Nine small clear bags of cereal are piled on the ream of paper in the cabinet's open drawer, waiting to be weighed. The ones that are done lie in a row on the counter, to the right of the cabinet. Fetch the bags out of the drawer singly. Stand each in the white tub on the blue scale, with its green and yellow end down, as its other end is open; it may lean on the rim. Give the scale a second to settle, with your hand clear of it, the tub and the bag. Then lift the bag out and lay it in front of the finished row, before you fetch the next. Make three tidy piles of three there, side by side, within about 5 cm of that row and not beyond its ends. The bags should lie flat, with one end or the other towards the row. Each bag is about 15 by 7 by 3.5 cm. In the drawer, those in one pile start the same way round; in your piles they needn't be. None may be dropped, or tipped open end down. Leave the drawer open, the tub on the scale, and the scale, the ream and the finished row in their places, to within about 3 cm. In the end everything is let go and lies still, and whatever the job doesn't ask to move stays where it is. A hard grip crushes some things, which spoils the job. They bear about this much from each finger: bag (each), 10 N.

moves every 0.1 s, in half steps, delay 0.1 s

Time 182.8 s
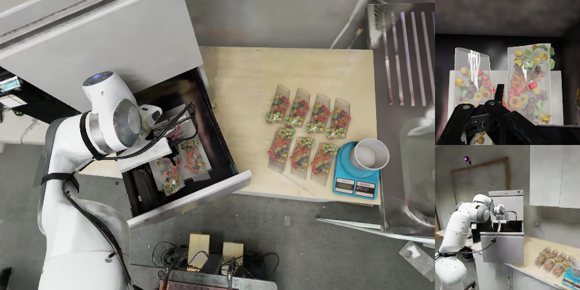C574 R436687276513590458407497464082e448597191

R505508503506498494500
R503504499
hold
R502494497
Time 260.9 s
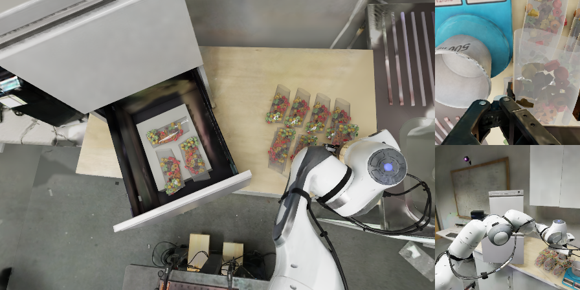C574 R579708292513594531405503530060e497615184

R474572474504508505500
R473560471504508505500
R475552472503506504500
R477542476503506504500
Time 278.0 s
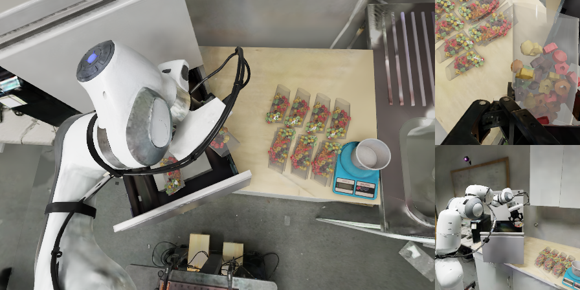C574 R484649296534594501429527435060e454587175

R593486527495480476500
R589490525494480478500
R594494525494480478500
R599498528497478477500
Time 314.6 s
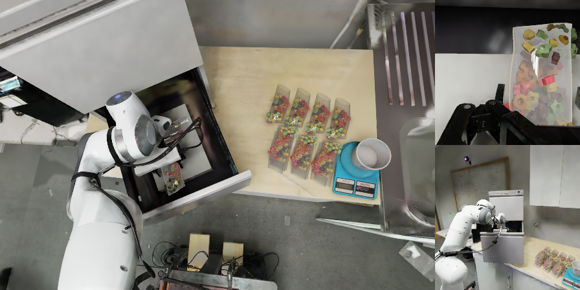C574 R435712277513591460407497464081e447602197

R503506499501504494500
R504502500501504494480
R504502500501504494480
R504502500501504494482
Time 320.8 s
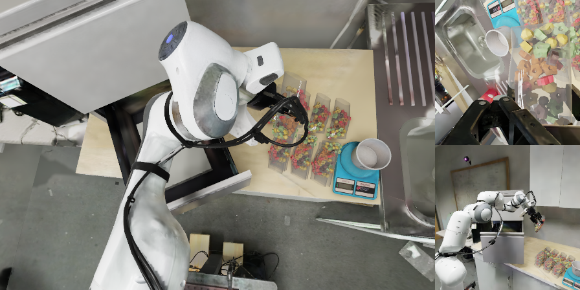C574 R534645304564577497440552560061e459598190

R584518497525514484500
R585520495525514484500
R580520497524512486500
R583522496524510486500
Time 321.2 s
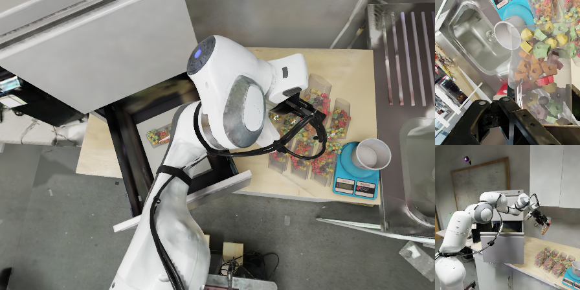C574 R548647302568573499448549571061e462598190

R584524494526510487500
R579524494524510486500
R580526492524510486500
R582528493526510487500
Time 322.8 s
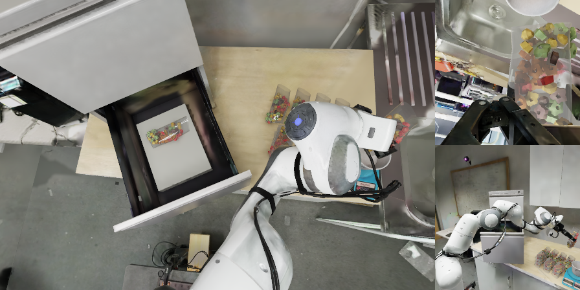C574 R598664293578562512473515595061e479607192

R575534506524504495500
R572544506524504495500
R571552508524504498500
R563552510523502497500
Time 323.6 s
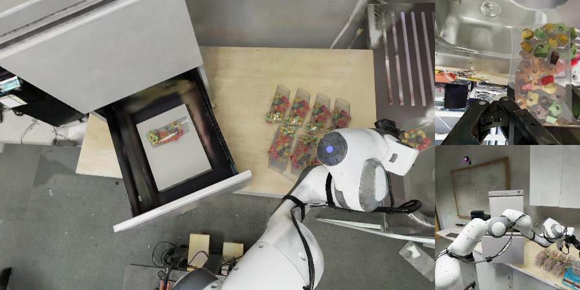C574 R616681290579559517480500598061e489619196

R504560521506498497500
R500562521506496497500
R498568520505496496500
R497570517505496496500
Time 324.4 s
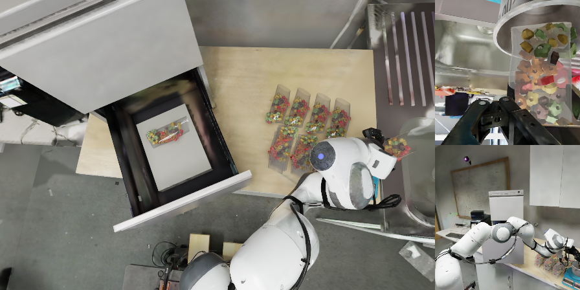C574 R616701291579559517481498598061e491630200

R498530515503494495500
R498530512503496495500
R497528514503496495500
R497522514503496495500
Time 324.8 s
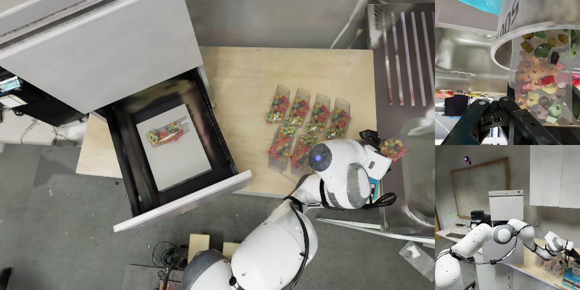C574 R617706291579559517481498598061e491632201

R497518514503494495500
R502514513505494496500
R507510508504494497500
R510510506502494497500
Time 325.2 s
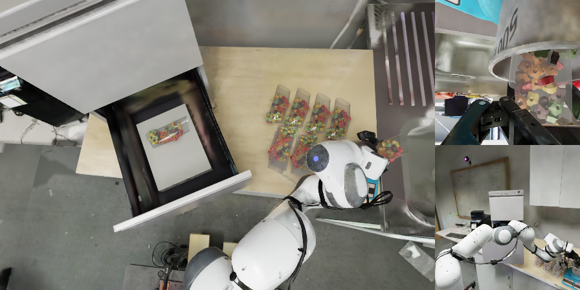C574 R617709291579558517481498598061e492635202

R509506508504494497500
R507504508504494497500
R503502511504494497500
R500502512504494497500
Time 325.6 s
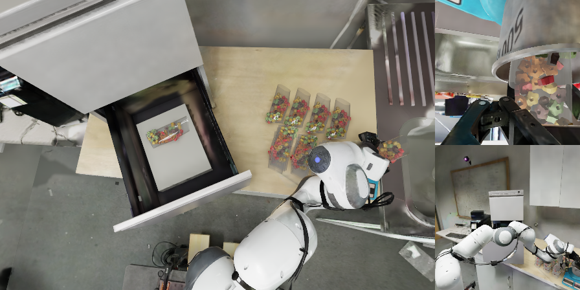C574 R618710291580558517481498598061e492636202

R498500512504494497500
R498500512504494497500
R499500506
hold
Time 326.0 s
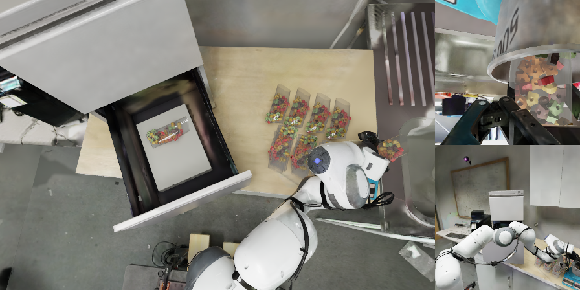C574 R618710292580557519479497598061e493636202

hold
hold
hold
hold
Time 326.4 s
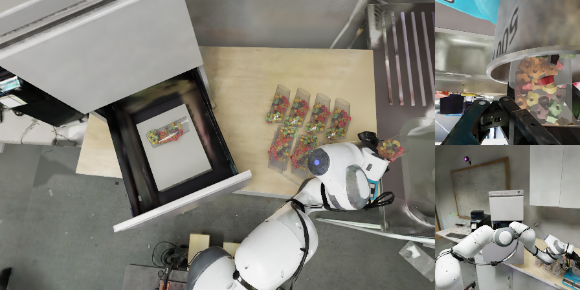C574 R618710292580557520478497598061e493636202

R500500500499500502527
R498500499499500502527
R498500499499500502525
R498500499499500502515
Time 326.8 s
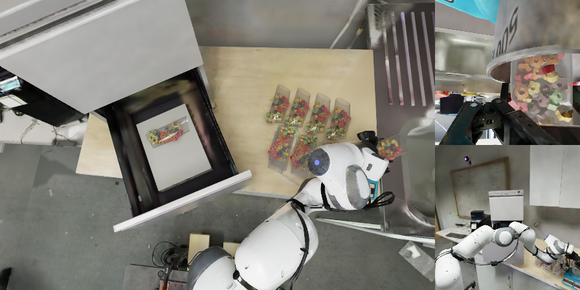C574 R618710292580557520478497598082e493636202

R497500501499500502506
hold
R492494498
R486490497
R476482493
R466474490
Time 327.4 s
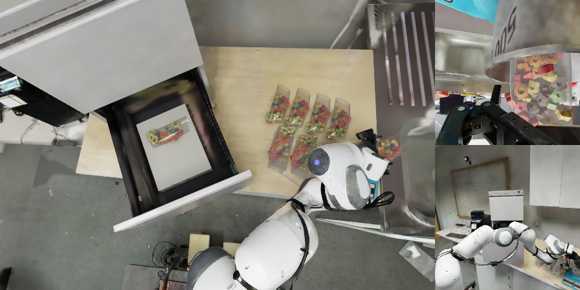C574 R618709293580557520478496597088e492635202

R456468484
R448464478
R448462475491498488500
R451460472486496476500
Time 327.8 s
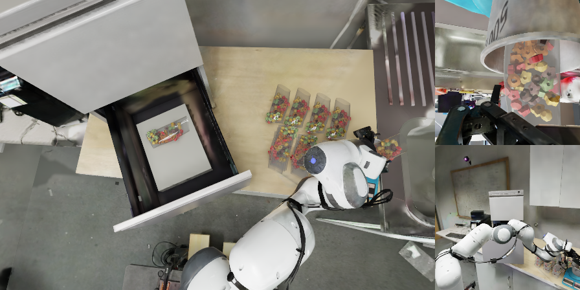C574 R614704294581555521476498597088e488632203

R452462471481494469500
R454464472478492465500
R459462475479490463500
R464462478479490460500
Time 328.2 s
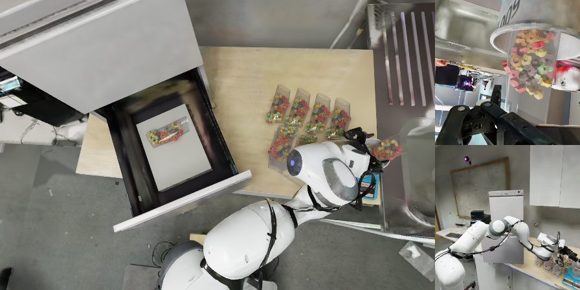C574 R608698292589542520472514595088e477629208

R476474482443476463500
R486484488405464465500
R497490489376456467500
R505488487363452466500
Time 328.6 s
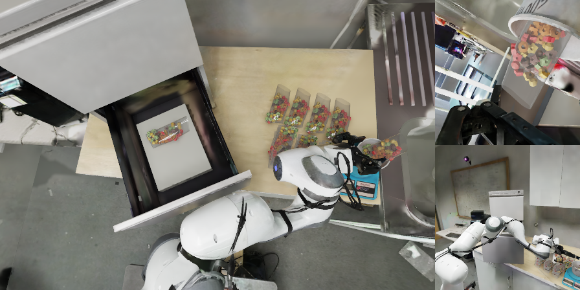C574 R604697291592533521463554576088e469630212

R505486487355450464500
R502484492358452466500
R500480496396466476500
R500478500395464475500
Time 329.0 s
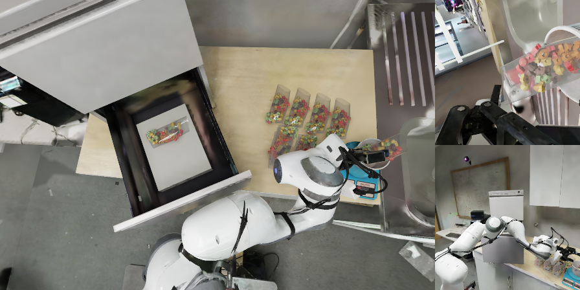C574 R605698290592532521464592514088e469630211

R500478500382460473500
R501478498372456471500
R501478498403468477500
R501478498398466477500
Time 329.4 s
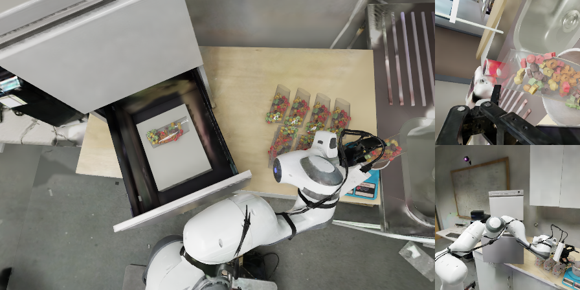C574 R605698290592532521480586454088e471628210

R499480497384460474500
R499480497372456471500
R499480497403466477500
R504490497429476483500
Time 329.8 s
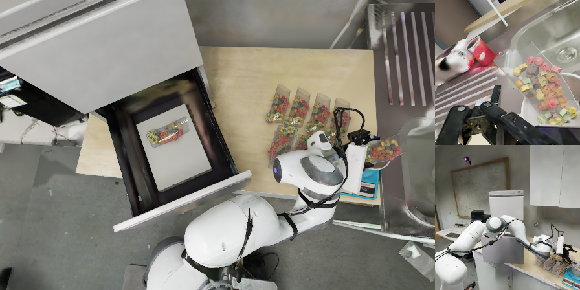C574 R605697290592532521503547412088e472628210

R507500499446482486500
R507500499465488492500
R509504500470490492500
R511506501473492491500
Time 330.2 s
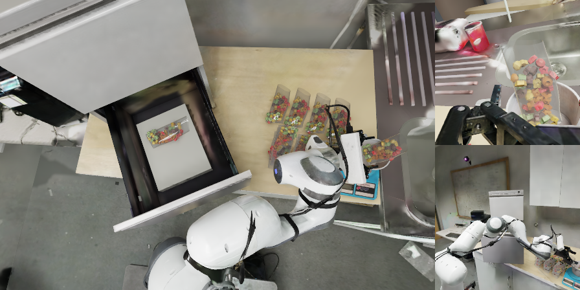C574 R605699290592533521513525404088e472628209

R512508502473490491500
R513510505473490491500
R513512505474492492500
R514512508474492492500
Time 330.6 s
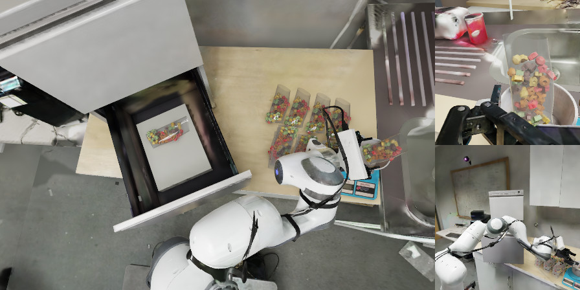C574 R606701289592533521518511402088e474629210

R512508507479492493500
R510502506487496495500
R509496505493498496500
R506492506
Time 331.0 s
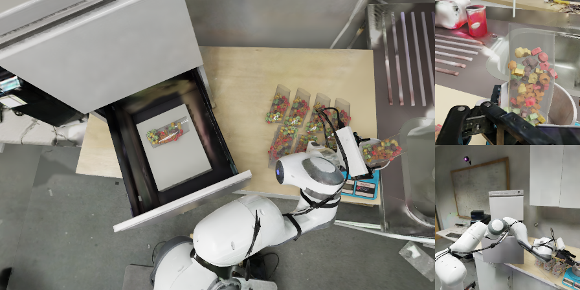C574 R607704290592533521521502402088e475630210

R507492504
R505492503
R505494503
R503498502
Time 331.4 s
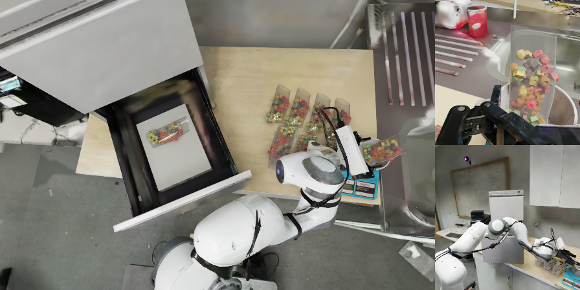C574 R607703290592532521522501402088e475631210

hold
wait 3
R506504501503498499500
R511508504504498497500
R527514509
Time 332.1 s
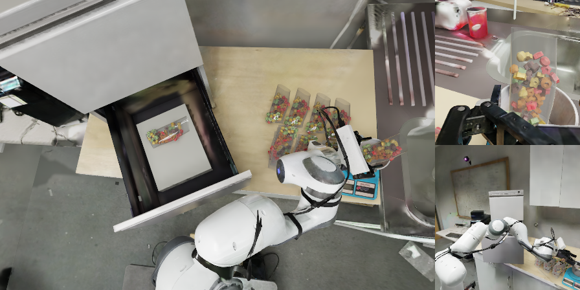C574 R608703290592532521522501402088e476632210

R541516512
R548518516
R548518516
R541516516
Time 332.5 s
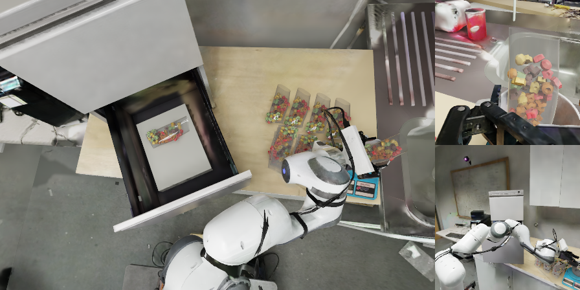C574 R614705291593531521521501402088e480636209

R527510517
R520508518
R515508518
R513508517
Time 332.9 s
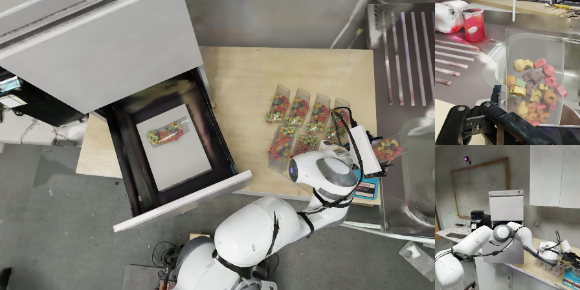C574 R618706292593530521521502402088e485640208

R515510513
R516510512
R516510512
R510508510
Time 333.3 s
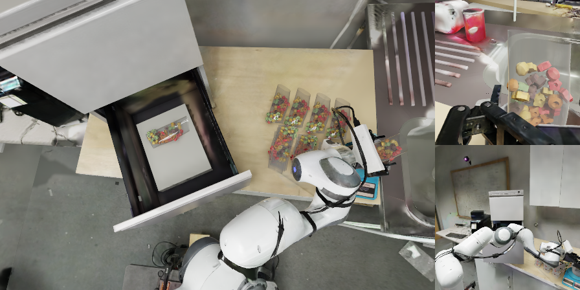C574 R621707292593531521522502402088e488642207

R506506510
R500504509
R497502510
R496502507
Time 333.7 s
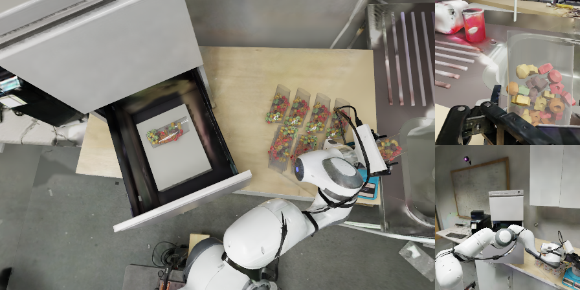C574 R622707293593530522522502402088e489644207

R496504507
R497504505
R498504503
hold
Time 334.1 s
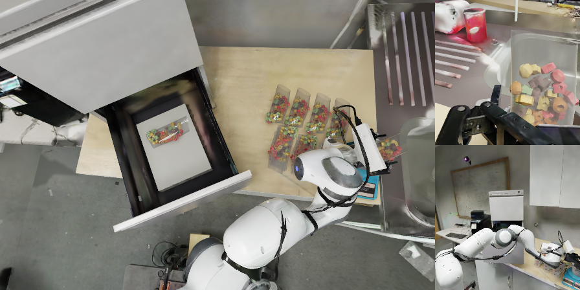C574 R622708294593531522522502403088e489644207

hold
R498500499500500500472
R498500499500500500472
R498500499500500500475
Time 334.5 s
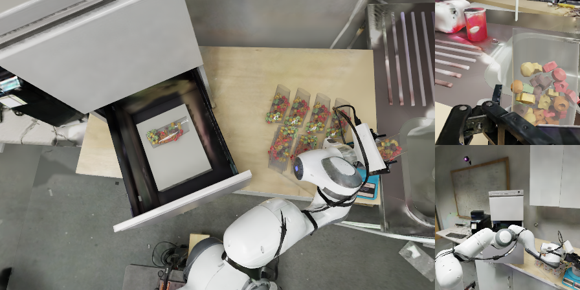C574 R622708294593531522522502403076e489644207

R498500499500500500485
R497500498500500500495
hold
R494490499
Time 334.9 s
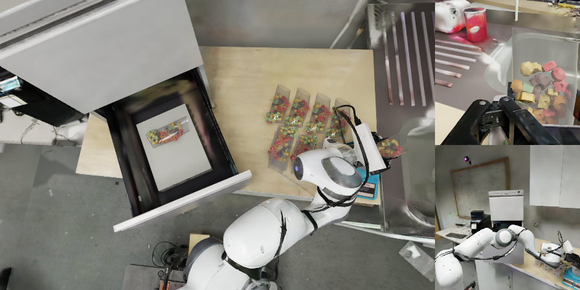C574 R622708294593531522522502403060e489644207

R494480499
R490450497
R489420496
R484382491
R480358486
R479394481
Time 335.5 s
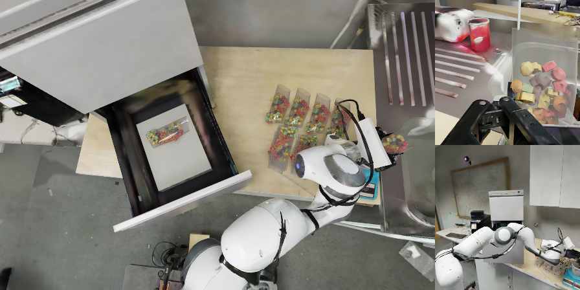C574 R622694296593528523523502403060e488639206

R478440478499502506500
R480486479498502508500
R480510482498502508500
R483514486498500508500
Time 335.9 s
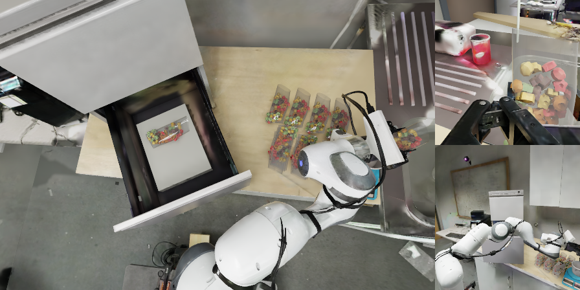C574 R621685295593528523523502403060e486632205

R485508489499500506500
R489500491
R492494493
R496494495
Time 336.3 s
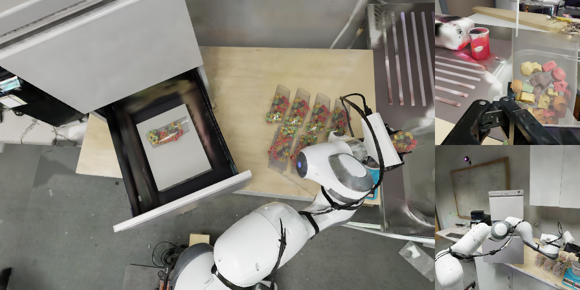C574 R619687294593530522523502403060e485631205

R499496497
hold
hold
hold
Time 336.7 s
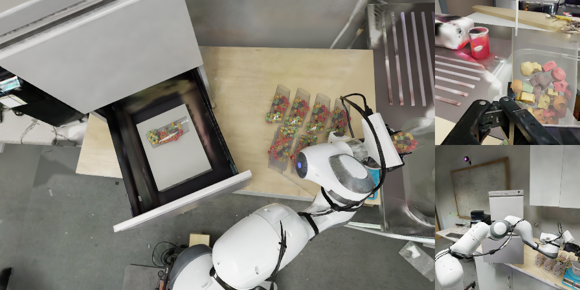C574 R619686293592531522523503403060e485629204

hold
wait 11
R500464504503500502500
R499430506506502506500
R491414511517506519500
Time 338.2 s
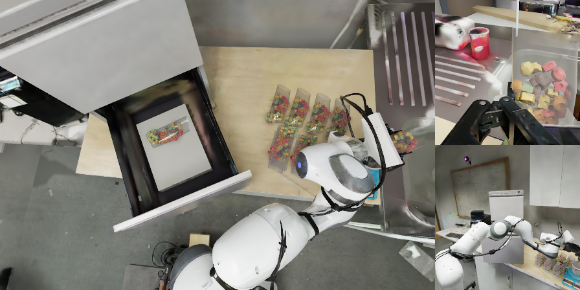C574 R619684294592531523523503403060e485628203

R482412511526510531500
R474432509530514540500
R468458507531516543500
R462484506530516544500
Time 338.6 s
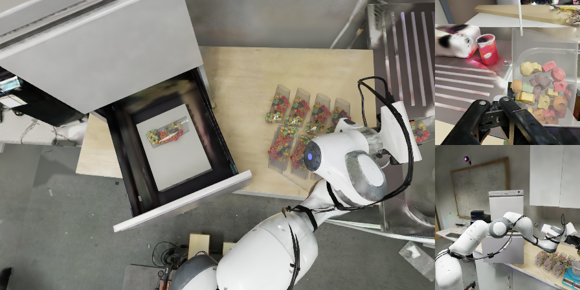C574 R618671297588541524517521404060e488623199

R456502505529518546500
R452512503527520545500
R448514503527522545500
R444514501527524545500
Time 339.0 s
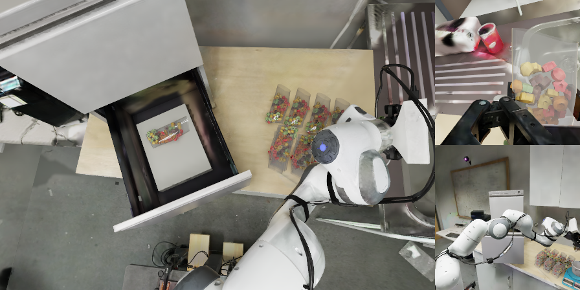C574 R614670299581554525503539408060e489619195

R441516499525524546500
R437518497525526546500
R436520496525528546500
R433522497523530545500
